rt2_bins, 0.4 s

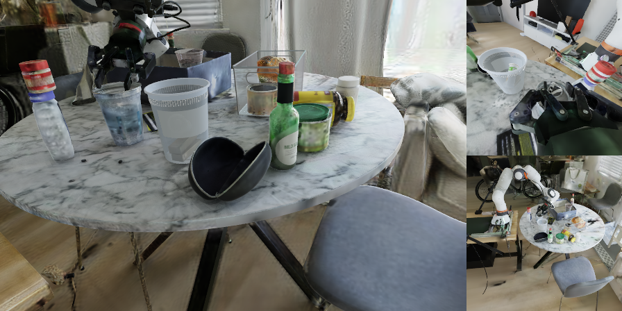R 416 -98 132, -73 -48 -49, -62 77 18, 49. Camera 98 -650 262, 69 56 -46, 60 -80 -6

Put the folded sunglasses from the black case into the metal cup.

0 156 146 183 128 128 128 107
